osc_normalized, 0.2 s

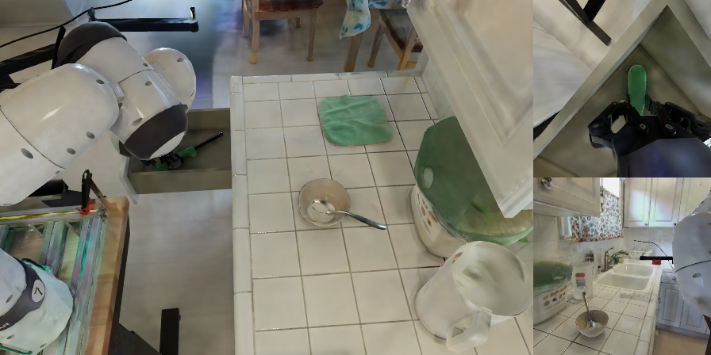R 175 514 -161, -3 -3 -100, -66 75 0, 38. Camera 416 -238 834, 6 56 -83, 99 -11 0

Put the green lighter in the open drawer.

[-0.003, -0.002, 0.002, 0.004, 0.000, 0.002, 0.98]
